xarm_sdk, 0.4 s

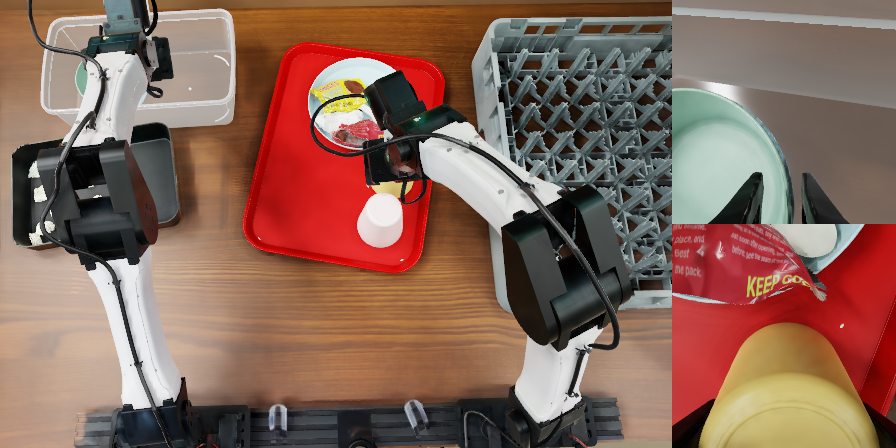R 401 -82 66, 29 2 -96, 8 -100 0, 64. L 607 350 69, 52 27 -81, 22 -96 -18, 20. Camera 17 27 914, 32 -1 -95, -3 -100 0
right.set_servo_cartesian([401.1, -82.2, 65.7, 179.9, -16.8, 4.8])
right.set_gripper_position(580)
left.set_servo_cartesian([607.0, 349.5, 68.8, -167.6, -33.8, 5.9])
left.set_gripper_position(180)

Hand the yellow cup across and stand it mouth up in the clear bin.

right.set_servo_cartesian([411.7, -74.4, 137.4, 187.7, -21.2, 2.5])
right.set_gripper_position(207)
left.set_servo_cartesian([597.8, 345.8, 141.6, -176.2, -36.4, 9.5])
left.set_gripper_position(282)
